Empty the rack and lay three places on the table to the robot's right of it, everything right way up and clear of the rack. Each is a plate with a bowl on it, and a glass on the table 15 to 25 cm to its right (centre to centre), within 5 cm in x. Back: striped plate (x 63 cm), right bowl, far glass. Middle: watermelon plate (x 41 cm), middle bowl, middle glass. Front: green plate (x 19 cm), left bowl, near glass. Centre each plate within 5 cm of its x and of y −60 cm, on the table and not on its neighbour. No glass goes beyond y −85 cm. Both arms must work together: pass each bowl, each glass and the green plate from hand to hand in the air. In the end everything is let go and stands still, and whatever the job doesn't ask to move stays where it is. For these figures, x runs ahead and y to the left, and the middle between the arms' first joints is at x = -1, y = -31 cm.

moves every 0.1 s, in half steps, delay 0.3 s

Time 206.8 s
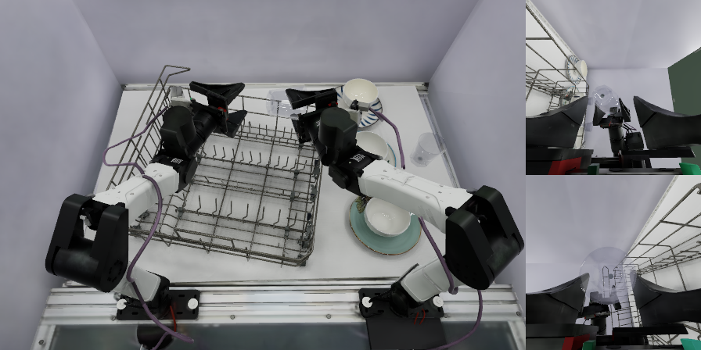C560 R519646390481515597521597490081 L486642391547500588500400500088

R557464518497494477490 L469530500492504502500
R555474517494492475490 L480532498492506502500
R565476525491490472490 L479532499492506502500
R553476520496494479490 L484532500490504501500
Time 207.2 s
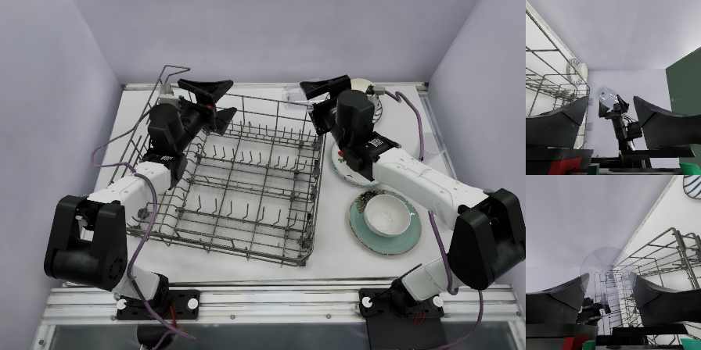C560 R530645396483522596533593485081 L479642392547499588500400499088

R553488525495494476490 L487532499490502501500
R549504527490492473490 L499532497490504501500
R557510537488490469490 L502532497491504499500
R548506533491492476490 L502532497491504499500
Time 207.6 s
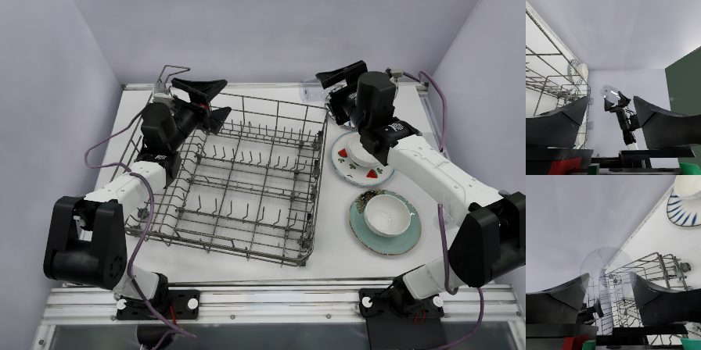C560 R541642400485527595544588482081 L476642393548499588500400499088

R552514531491492476490 L501532498491502499500
R548518529489490475490 L501532498490502501500
R555518537491490472490 L500532500490500501500
R547512530494494478490 L499530502491500499500
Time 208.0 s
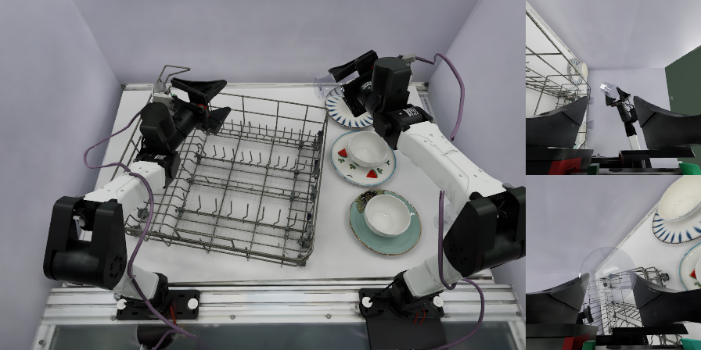C560 R550643406488534593554581478081 L476642392550499587500400499088

R553516529494494478490 L499526502493500500500
R551518528493492477490 L498520503493500500500
R562516537495492474490 L499510502
R548512529496494479490
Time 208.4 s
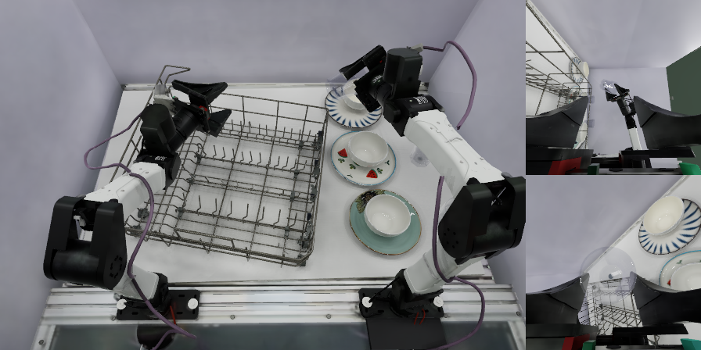C560 R560647411490540591564573475081 L476644392550501587500400501088

R555518526496494479490
R552520526494494478490
R561520534497494475490
R548516529498494480490
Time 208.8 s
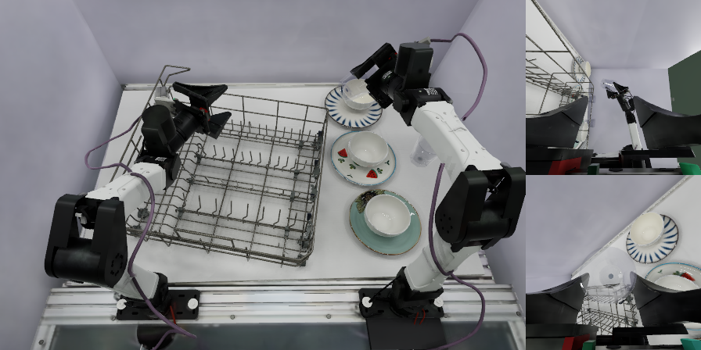C560 R570651416494545589571564472081 L476646392550502587500400502088

R554522527496494479490
R555524528497494477490 L500494500
R563524535498494476490 L500494500
R549518527500494481490 L500494500
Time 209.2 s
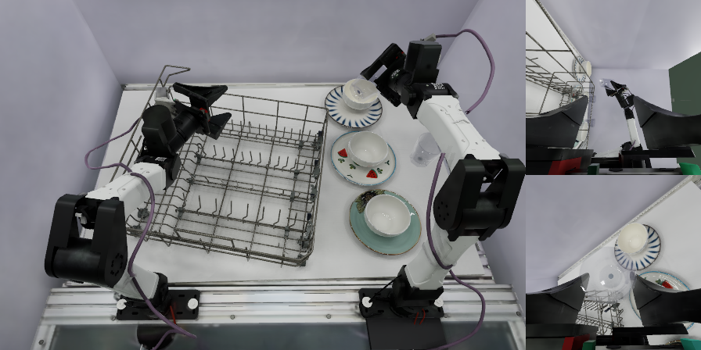C560 R579656420497549587578556471081 L476646392550503587500400504088

R553522529498494480490 L500492500
R553522532499494478490 L500492500
R563524540501494475490 L500494500
R547520530501496479490 L500494500
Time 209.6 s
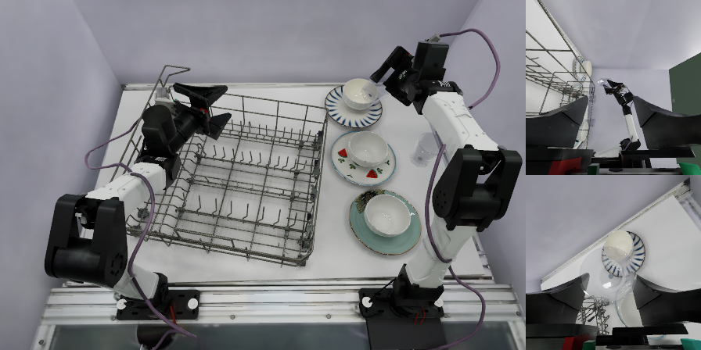C560 R588661424501552585583547470081 L476647392550504586500400504088

R553524532501496479490 L500494500
R555518537503494476490 L500494500
R566518546504494474490 L500494500
R552512538503496479490 L500494500
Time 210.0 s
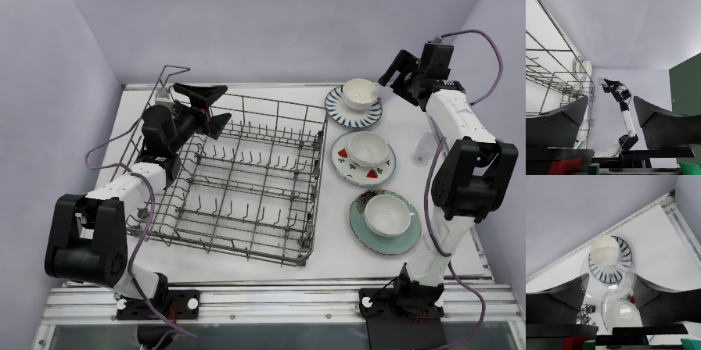C560 R597668428505555584588537470081 L476647392550504586500400504088

R557516537504496477490 L500494500
R558516539505496475490 L500494500
R567516547507494472490 L500494500
R554510542507496476490 L500494500
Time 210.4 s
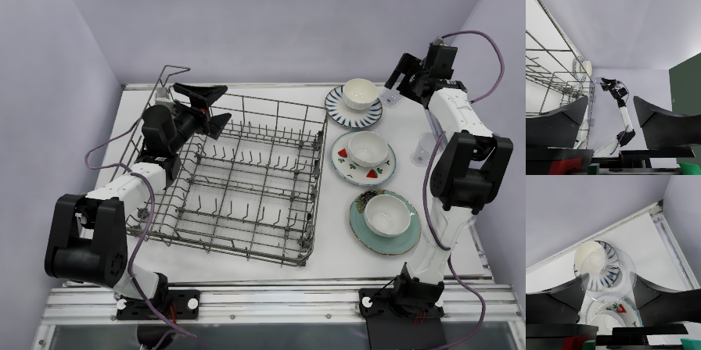C560 R606674432509556582592528471081 L476647392550504586500400504088

R560516540507498476490 L500494500
R560518540505498475490 L500494500
R567518547507498472490 L500494500
R556510538507498476490 L500494500
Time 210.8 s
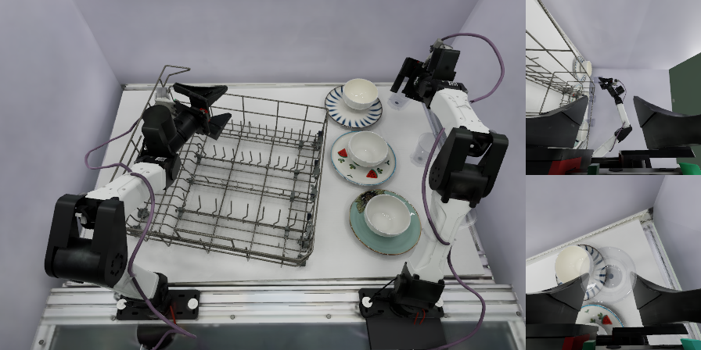C560 R614680436512557581595518473081 L476647392550504586500400504088

R553526532507500476490 L500494500
R550534530506500478490 L500494500
R540522531510500480490 L500494500
R529526526511500486490 L500494500
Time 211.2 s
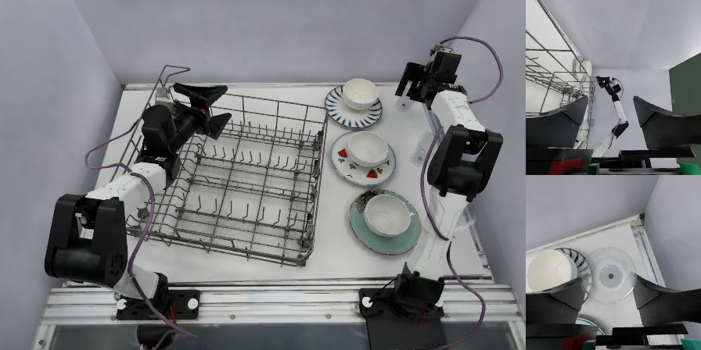C560 R622687440516557581596509475081 L476647392550504586500400504088

R518524520511500490490 L500496500
R510520518511502493490 L500496500
R507534511510502494490
R505536508505502496490
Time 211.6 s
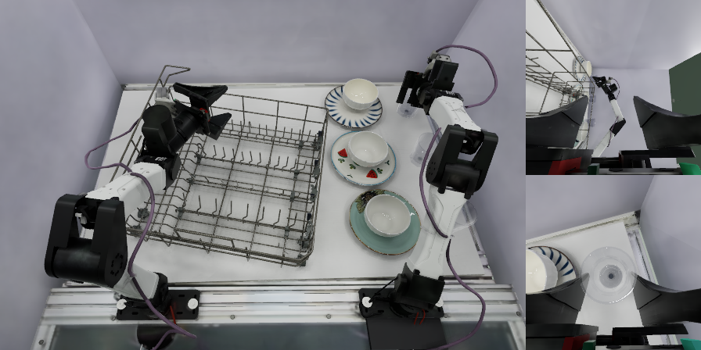C560 R627695442518556581597502476081 L476646392550504586500400504088

R505530503
R504516505
R503516502
R503516499501502498514
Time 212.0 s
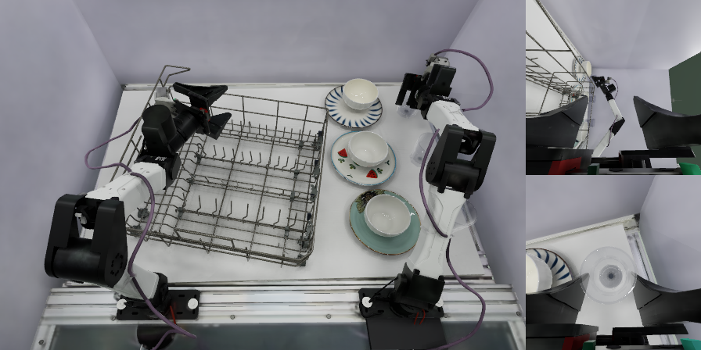C560 R628697444519553583597501477081 L476646392550503586500400504088

R503516499501502498509
R503516499500502500508
R501514498
R499510497
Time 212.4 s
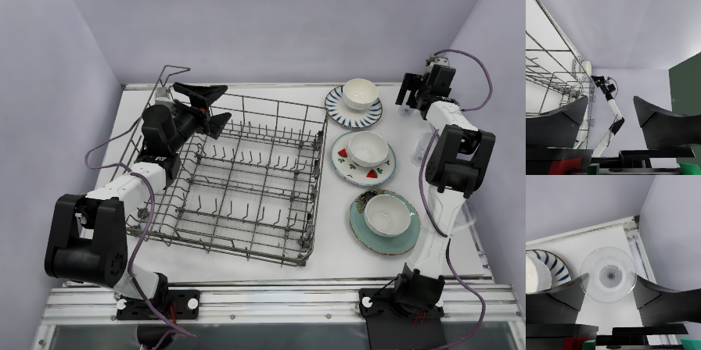C560 R628697444519552583597501477084 L476646392550503586500400504088

R499508497
R499504497
R496498484
R492492470
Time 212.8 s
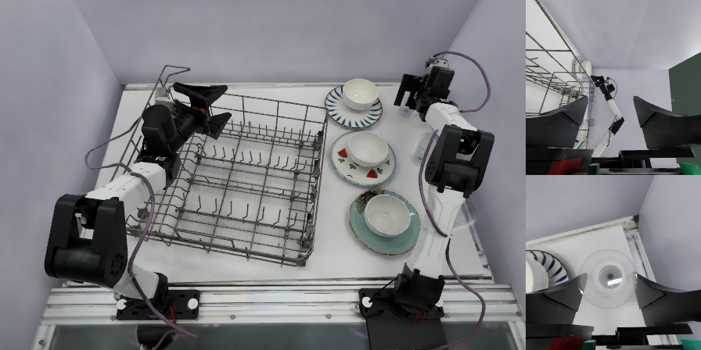C560 R628699444520551583597501476088 L476646392550503586500400504088

R488480458
R489438461
R493374480516500496500
R498350492519500495500
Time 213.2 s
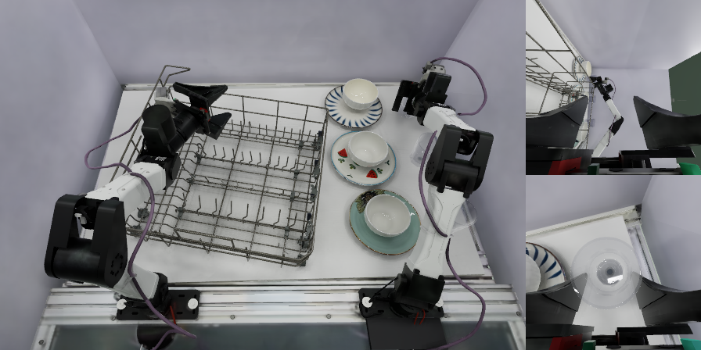C560 R627706441519556580597501476088 L476646392550503586500400504088

R499356497518500497500
R497384493513500498500
R497414489
R496428488
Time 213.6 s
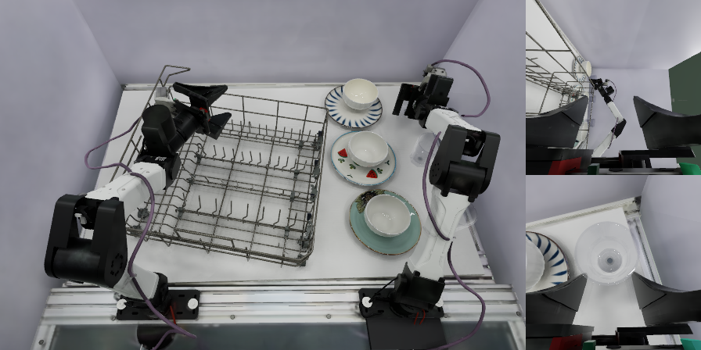C560 R626700436520555581597500476088 L476646392550503586500400504088

R496430488
R497422489
R498414492507500500500
R498408492507500500500
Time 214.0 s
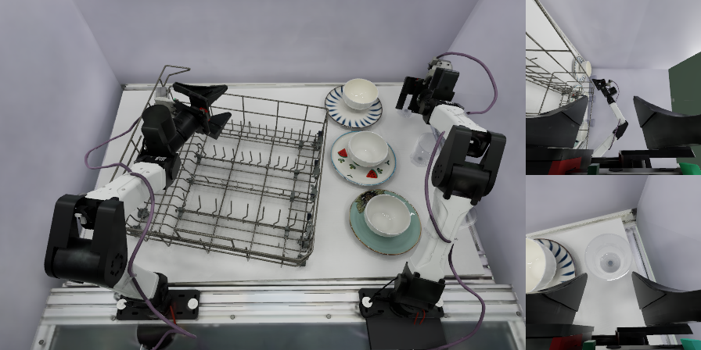C560 R626694436520554582597500476088 L476646392550503586500400503088

R499406495508500498500
R498412496510500499500
R500414500510502499500
R500418500510500499500
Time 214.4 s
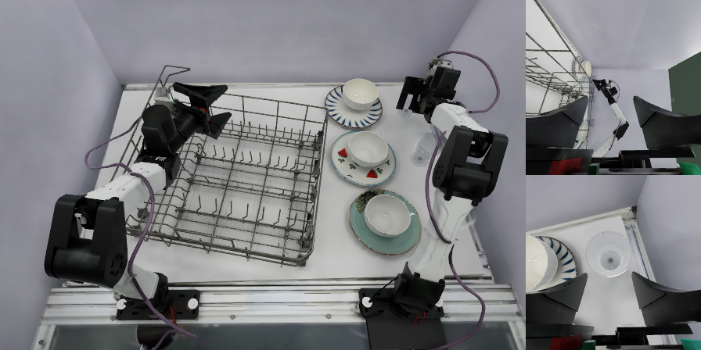C560 R626693434520556581597500476088 L476646392550503586500400503088

R499420502510500499500
R499420502510500499500
R501420503513500498500
R500424504513500498500
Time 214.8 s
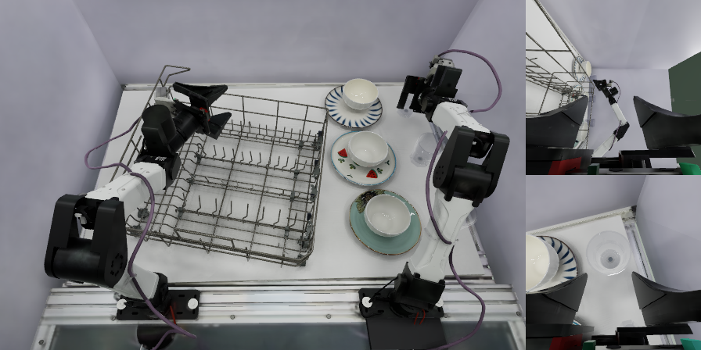C560 R626692434520556580597500476088 L476646392550503586500400503088

R500442504510500499500
R501474503
R500510500
R499532495493500503500
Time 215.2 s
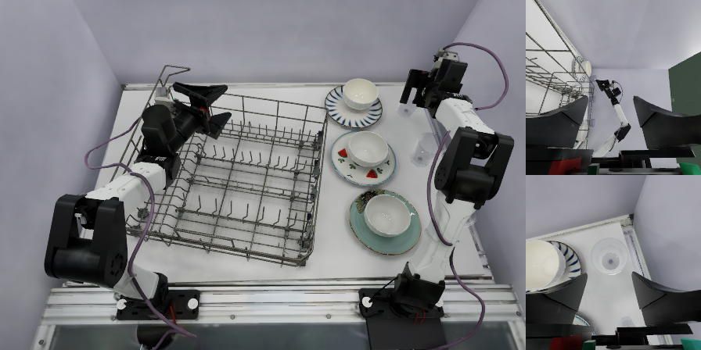C560 R626683434520552583597500476088 L476646392550503586500400503088

R499534495493500503500
R499530497495500501500
R499530497
R498528496
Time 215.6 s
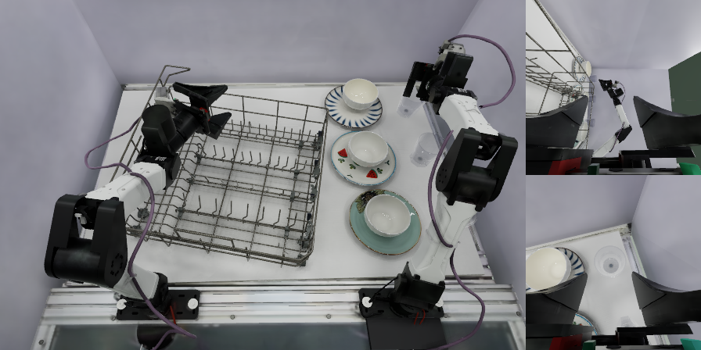C560 R626678435521550584597500476088 L476646392550503586500400503088

R498528496
R498524499
R499516502
R499512502
R501508503
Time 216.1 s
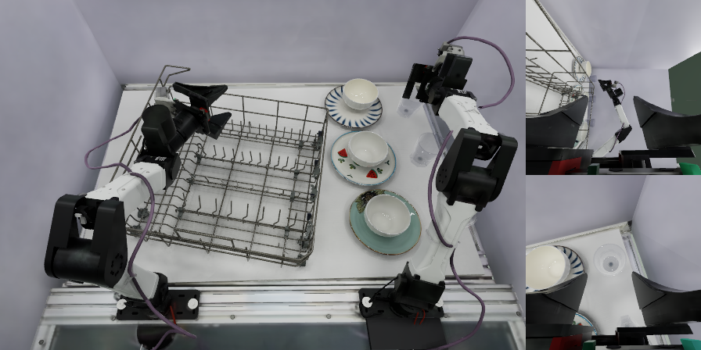C560 R626680434520551584597500476088 L476646392550503586500400503088

hold
hold
R501496503
R501494503
